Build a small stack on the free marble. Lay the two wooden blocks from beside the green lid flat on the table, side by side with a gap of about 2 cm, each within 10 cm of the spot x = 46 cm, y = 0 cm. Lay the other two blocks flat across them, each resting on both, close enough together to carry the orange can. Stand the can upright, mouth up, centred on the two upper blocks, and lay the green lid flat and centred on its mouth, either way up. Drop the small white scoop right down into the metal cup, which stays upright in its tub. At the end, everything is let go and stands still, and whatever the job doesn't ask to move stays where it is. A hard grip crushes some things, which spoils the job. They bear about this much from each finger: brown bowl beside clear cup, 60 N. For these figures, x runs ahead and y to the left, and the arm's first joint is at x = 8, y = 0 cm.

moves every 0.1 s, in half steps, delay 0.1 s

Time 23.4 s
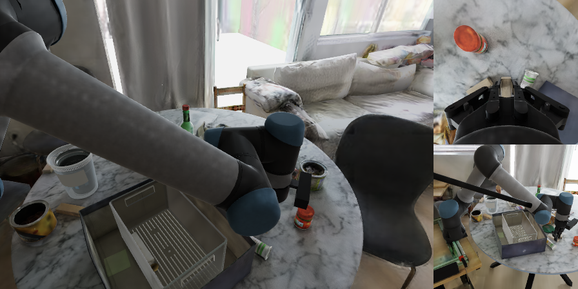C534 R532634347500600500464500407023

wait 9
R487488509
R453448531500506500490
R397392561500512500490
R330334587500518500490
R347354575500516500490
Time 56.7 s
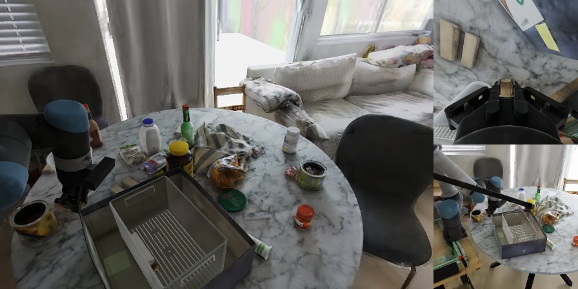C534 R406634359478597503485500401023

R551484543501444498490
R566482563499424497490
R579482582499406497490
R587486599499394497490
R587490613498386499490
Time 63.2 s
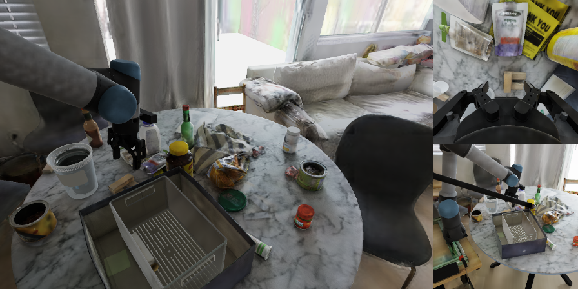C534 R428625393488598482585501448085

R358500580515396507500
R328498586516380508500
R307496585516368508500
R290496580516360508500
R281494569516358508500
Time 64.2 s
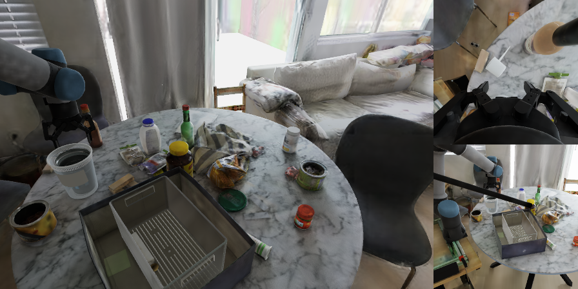C534 R376623414500599489577507564085

R421500504504454502500
R453500501502474501500
R475502497502486501500
R486502498500494500500
R493502497
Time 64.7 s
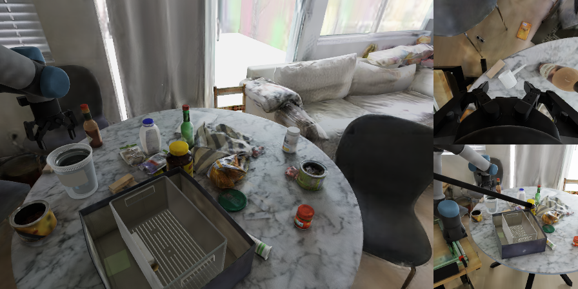C534 R365623415502600492559506581085

R495502497
R497502497
hold
hold
hold
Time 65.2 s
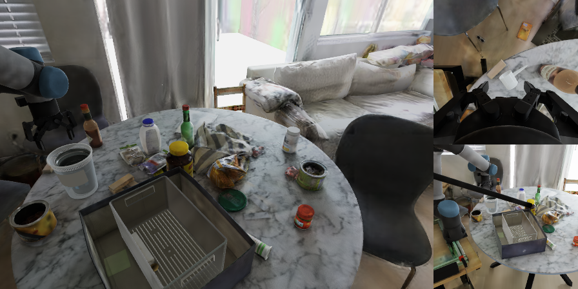C534 R364623415502600492558506581085

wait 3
R499500502502496501500
R497504503502484501500
R492508503503466503500
R488514503505448504500
R483518503506432505500
R480522504506424505500
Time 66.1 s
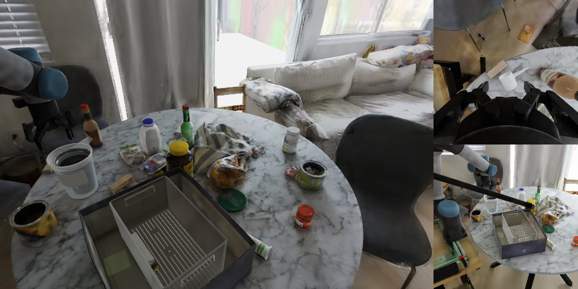C534 R364623415502600493551505586085

R479524503506422505500
R479524502506428505500
R484520501505442504500
R487516499503460503500
R492512498502476501500
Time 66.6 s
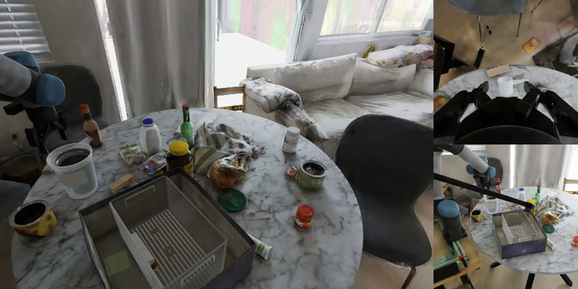C534 R361626416501600498513502599085

R494508499500488500500
R496508498
R496506498
R498506499
R498504499
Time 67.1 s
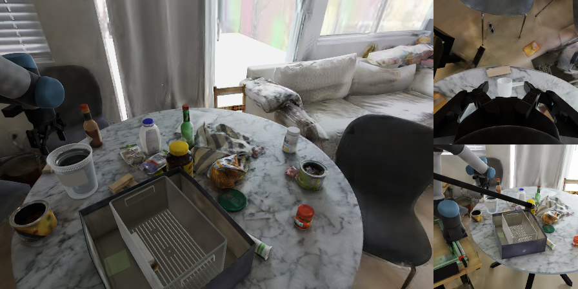C534 R360627416501600499505501600085

hold
hold
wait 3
R490520489502488501500
R471558467503468503500
R459576455503456503500
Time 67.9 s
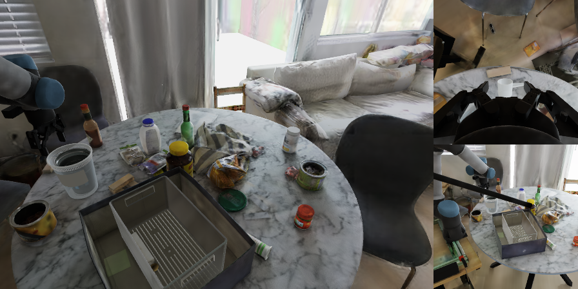C534 R360628415501600498504502600085

R464568459503462503500
R472550470504472502500
R484528482502484501500
R492514490502492501500
R494508495
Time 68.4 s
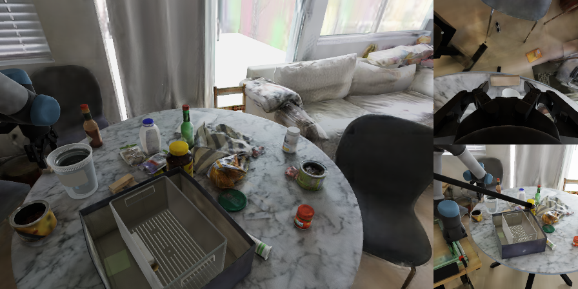C534 R356637410500600500488500599085

R497504497
hold
hold
hold
hold
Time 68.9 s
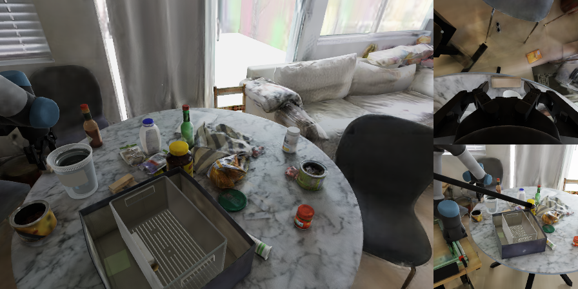C534 R355637410500600500486500599085

hold
R502508501
R502516501500498500500
R502524501
R500530500
R500524500
R500516500
R502510501
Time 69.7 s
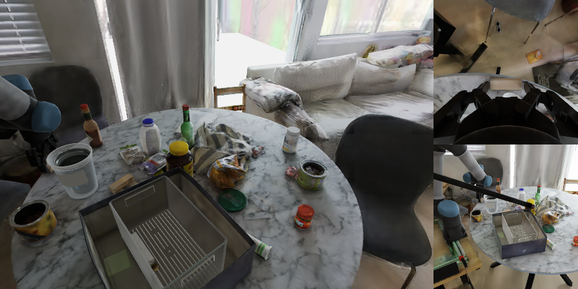C534 R355641410500600500485500599085

R502504501
R500502500500500500460
R500502500500500500460
R500502500500500500460
hold
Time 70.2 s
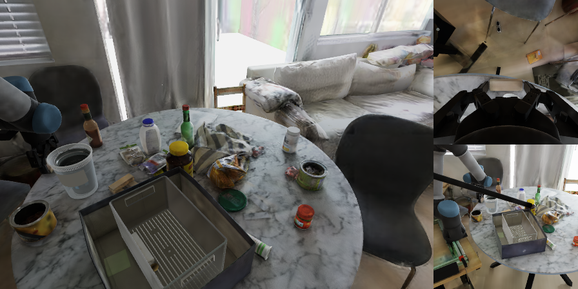C534 R355641410500600500485500599081

R500500500500500500460
R501496498498500499460
R501496498498500499460
R501496498498500499460
hold
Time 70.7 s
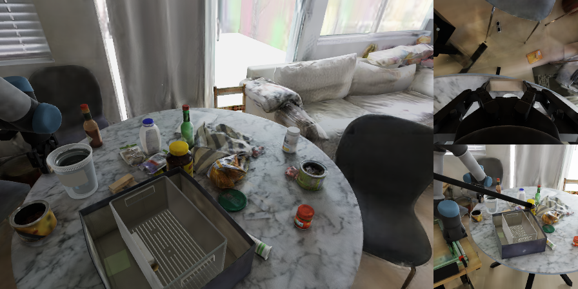C534 R355641410500600500485500599073

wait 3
R500484500
R500472500
R502462501
R502452501
R503446503
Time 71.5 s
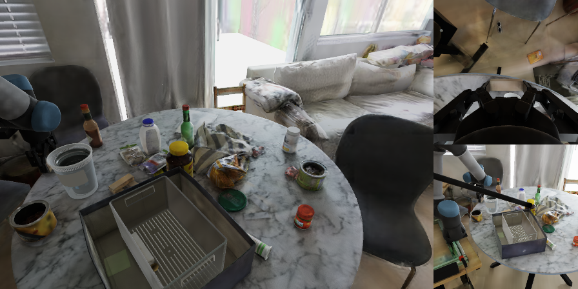C534 R355640409500600499485501599073

R503444503
R503442503
R503442503
R503454503
R503466503
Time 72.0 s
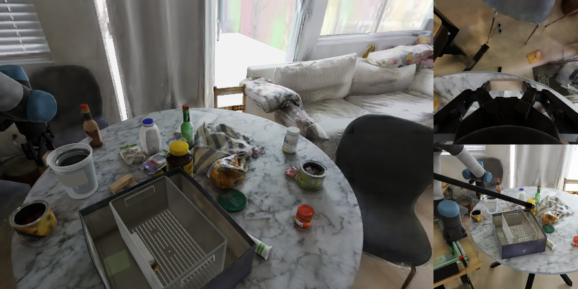C534 R355633409500600499485501599073

R503476503
R503484503
R503488503
R503494503
R503498503
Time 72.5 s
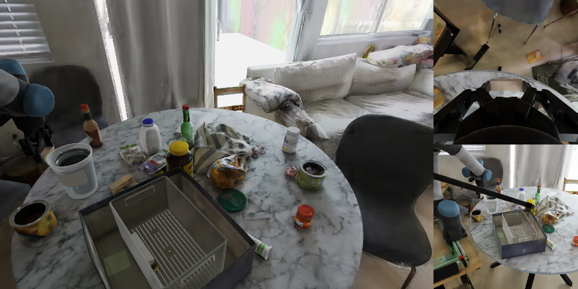C534 R355629409500600499485501599073

hold
hold
R500504500
R500504500
R498504499
R498504499
R499504497
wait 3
R522488506500508500490
R585456521500526500490
R670408536500552500490
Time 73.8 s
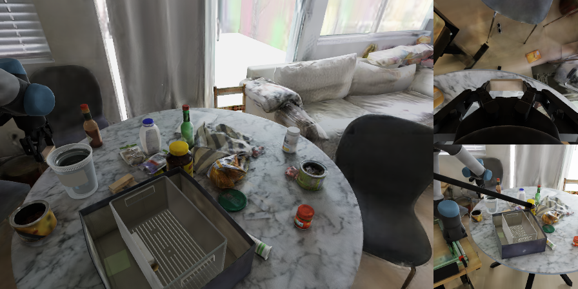C534 R356629409500600500486500599073

R754358535502576501490
R725372528502566501490
R755350505502576501490
R687386496502556501490
R693378478500558500490
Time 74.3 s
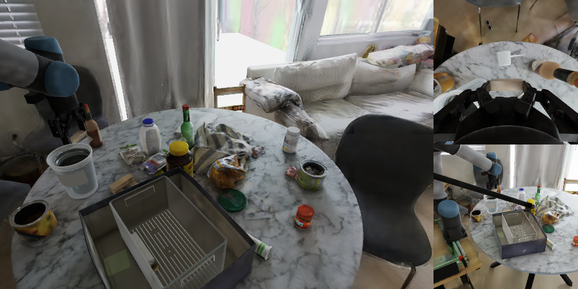C534 R386613414500600499517501598073

R662392473501550498490
R621418476501538498490
R578442483501524498490
R544464490503514499490
R522478495503506499490
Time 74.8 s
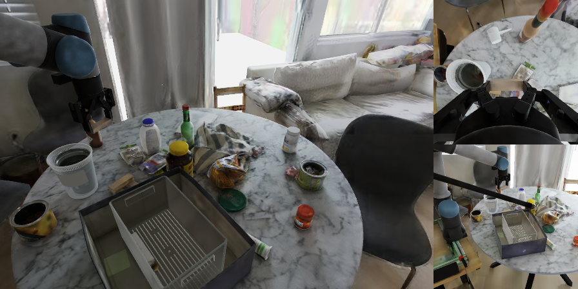C534 R408600411500600499539501592073

R512484499
R506488501
R504490502
R502494501
hold
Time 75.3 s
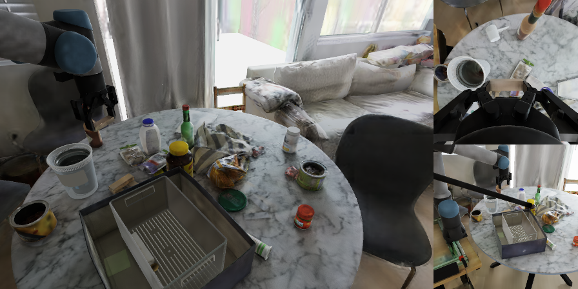C534 R410598410500600500541500591073

hold
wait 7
R515520491497502501490
R554568463497508501490
R602628417497516501490
R637684365500524500490
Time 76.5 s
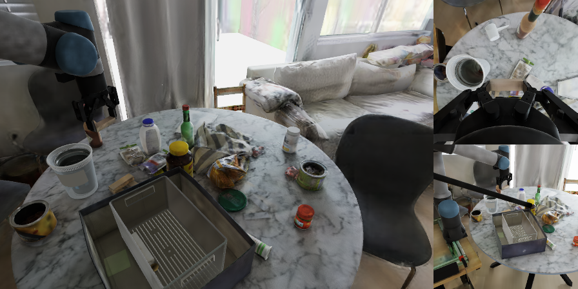C534 R412600409500600500542500591073

R616660377500522500490
R612672347500526500490
R590660341500524500490
R569636355500522500490
R544598390500516500490
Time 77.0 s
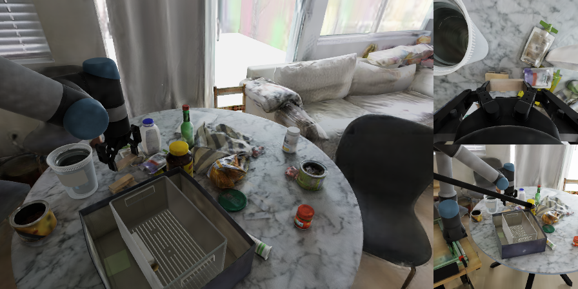C534 R430625390500600500553499585073

R524560429499510502490
R509534460
R503518479
R501510489
R501506494
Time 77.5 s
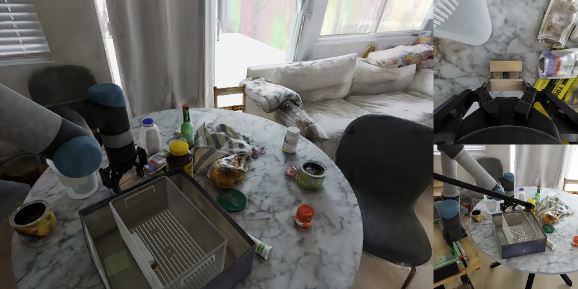C534 R434634379500600500557500582073

R500504496
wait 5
R499504502
R499510502
R499514502
R499518502
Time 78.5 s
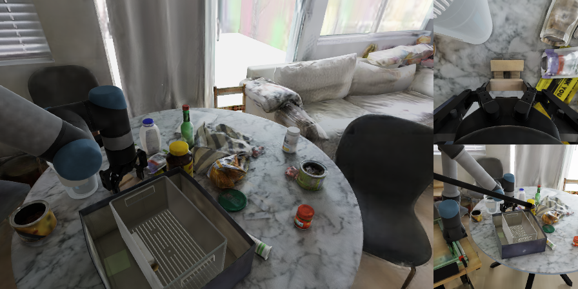C534 R434635378499600500557500582073

R499516502
R499512502
R499506502
R499504502500500500514
R497502501500500500512
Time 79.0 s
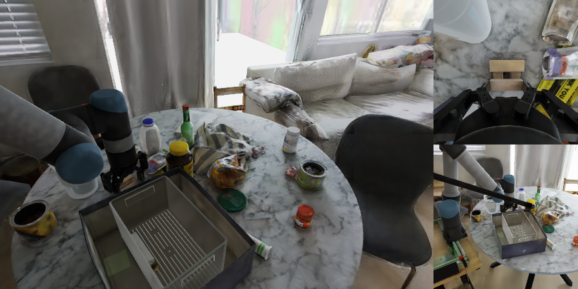C534 R434637378499600500557500582073

R498500499500500500512
R498500499500500500512
R500500500500500500512
hold
hold
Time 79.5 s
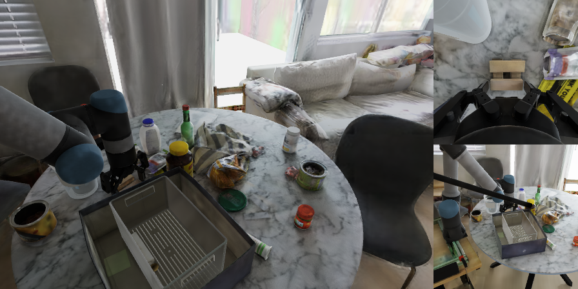C534 R434637378499600500557500582085

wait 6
R500486500
R500474500
R500464500
R502458501
R502466501
R502476501
R502484501
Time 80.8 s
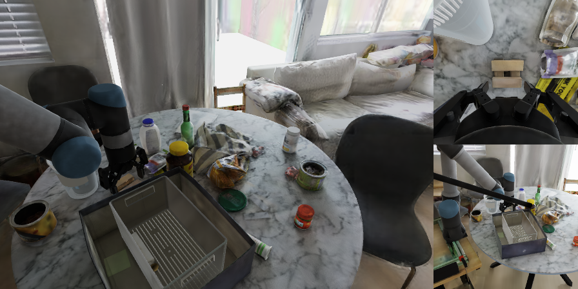C534 R434633378499600500557501582085

R502490501
R502494501
R502494501
R502496501
hold
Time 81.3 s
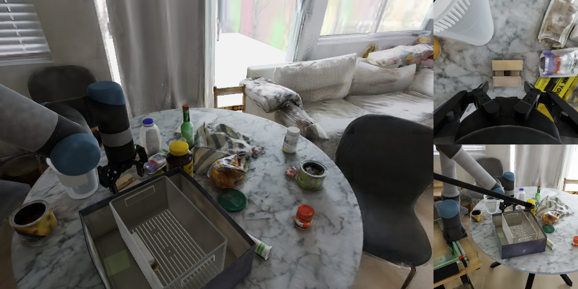C534 R434632378499600500557500582085

hold
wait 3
R499500497500498500500
R495494491500492500500
R487484481497482501500
R476474467497470503500
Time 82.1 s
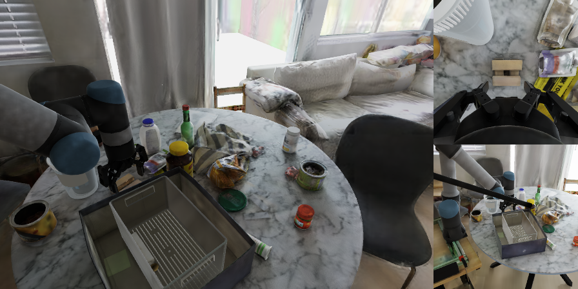C534 R434631378500600500556500583085

R464466453496460505500
R453460439497448505500
R443454428497438507500
R434452419496430509500
R425452413498424510500
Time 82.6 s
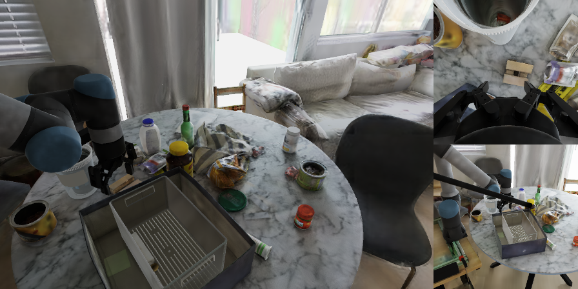C534 R429625372498600499537502593085

R418456410497420512500
R415460408499418513500
R409466410499416513500
R408474412500418513500
R410480417500422513500
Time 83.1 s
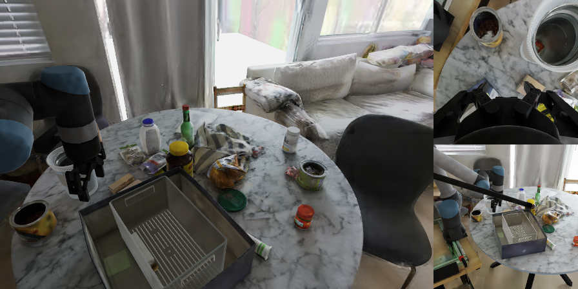C534 R418618359494600496496504600085

R414486423500426513500
R423492434501434512500
R432496442502442510500
R444500454500454509500
R457502465501466507500
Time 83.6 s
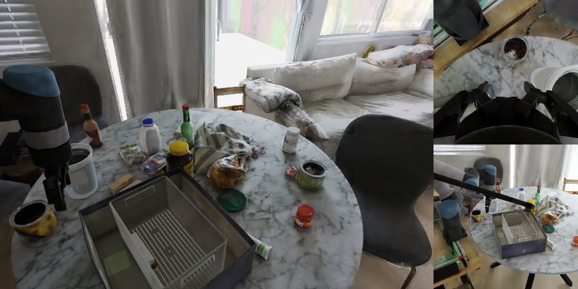C534 R406615348490599494459501591085

R471504476500478504500
R483504485500488504500
R489504491499494502500
R494506493
R495506496
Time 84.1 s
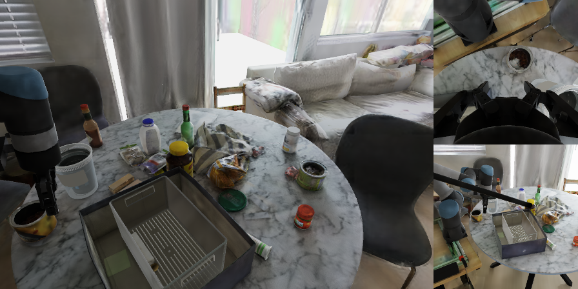C534 R402615345489599493449500586085

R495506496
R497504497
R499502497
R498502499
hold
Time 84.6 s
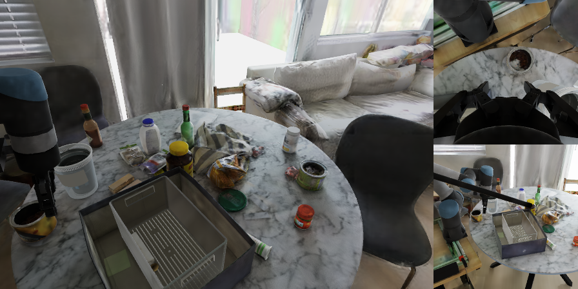C534 R402616345488599493448500586085

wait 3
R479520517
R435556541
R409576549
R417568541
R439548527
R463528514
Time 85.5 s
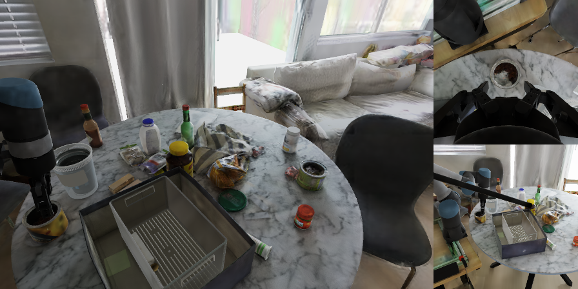C534 R393623349489599493449500586085

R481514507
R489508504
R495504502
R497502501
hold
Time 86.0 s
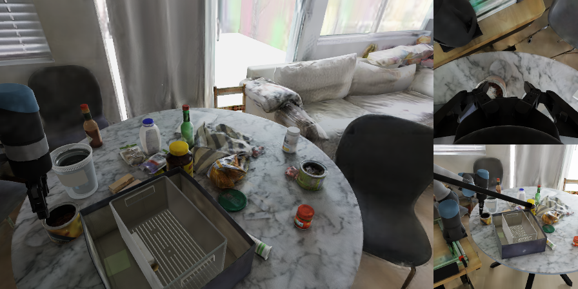C534 R390625351488599493449500586085

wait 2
R504500502500496500500
R510500502503490499500
R522500506505478498500
R533498509509464495500
R545498512511452494500
R555498514512442492500
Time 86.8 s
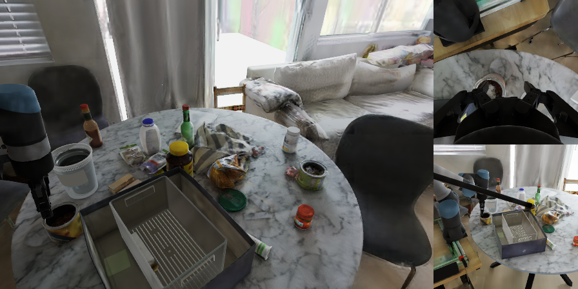C534 R392626351489599494442499581085

R562498513513434491500
R565498512512432488500
R566496510510432487500
R562496509508436486500
R552496506508446488500
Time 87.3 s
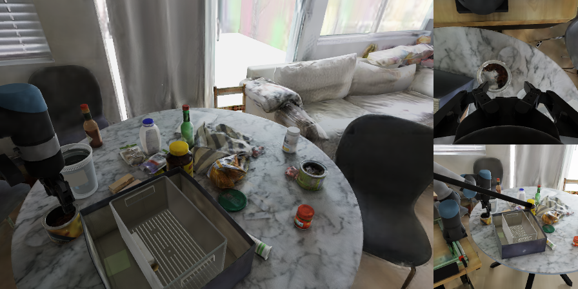C534 R400626354495600498418497558085

R540498505504460491500
R528498502503474495500
R517500501502484496500
R512500499501492498500
R507498499
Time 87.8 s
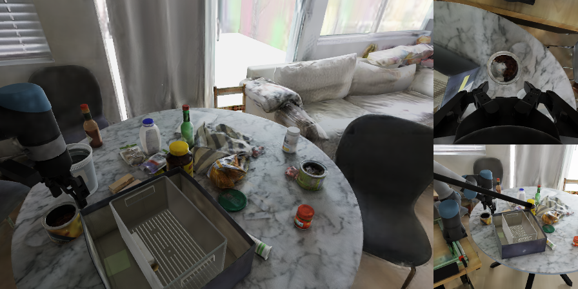C534 R405625354499600500408500540085

R505498498
hold
hold
hold
hold
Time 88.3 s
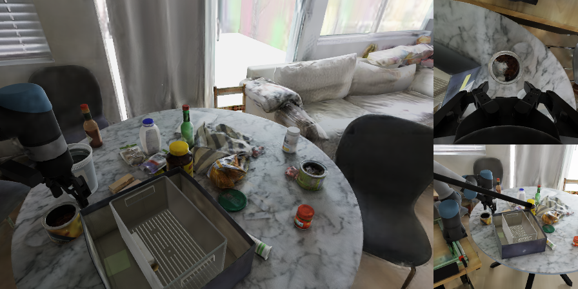C534 R406625354500600500408500539085

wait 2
R498510499
R499520497
R498530495
R498538495
R495536491
R494532489
R493526486
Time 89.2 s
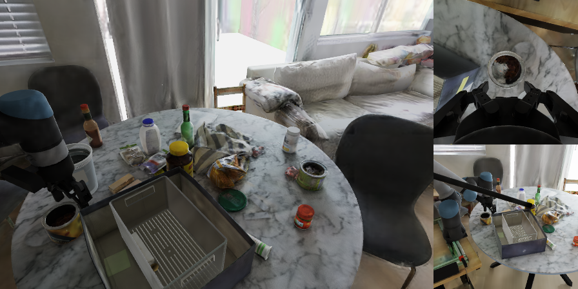C534 R406628354500600500408500539085

R492522483
R491520481
R491518481
R493514486
R494508489
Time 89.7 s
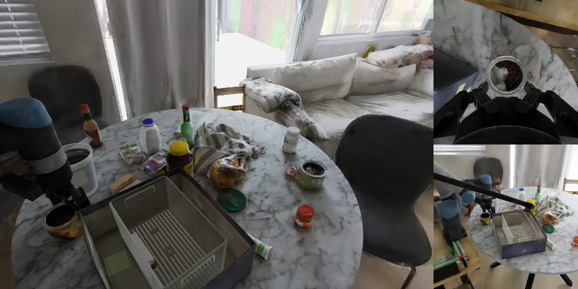C534 R405632351500600500408500539085

R496506494
R497502497
R498502499500500500475
R500502500500500500475
R500502500500500500475
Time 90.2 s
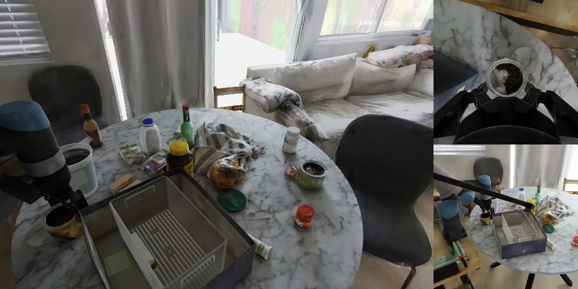C534 R404633350500600500408500539085

hold
R500502500500500500480
R498502499500500500480
R498502499500500500480
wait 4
R501490498
R503478499
R503466497
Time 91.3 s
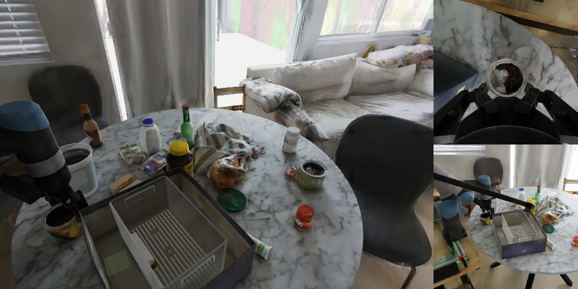C534 R405633350500600501408500539080

R507456499
R509450500
R511448501
R511458501
R513458500
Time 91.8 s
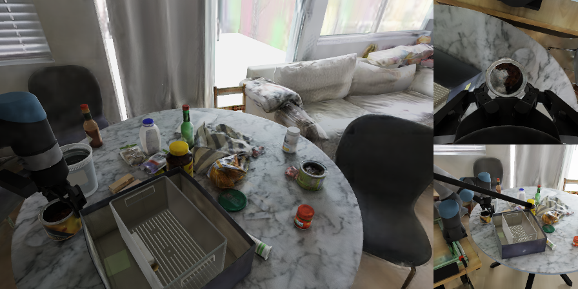C534 R405627350500600500408500539080

R515456500
R518454499
R518450499
R519450498
R521448498
